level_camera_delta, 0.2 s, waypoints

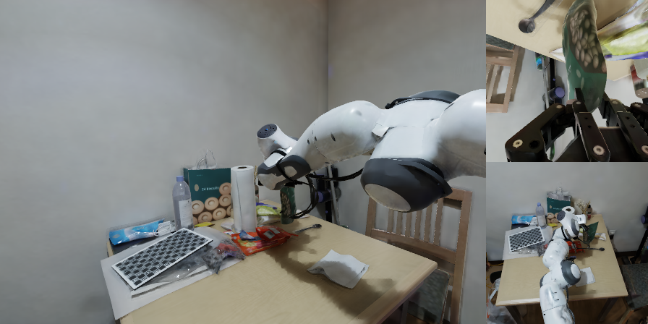R 170 258 991, 28 70 66, -92 1 38, 23. Camera 474, -1 15 99, 100 5 0

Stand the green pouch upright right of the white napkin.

R502500498500500500478
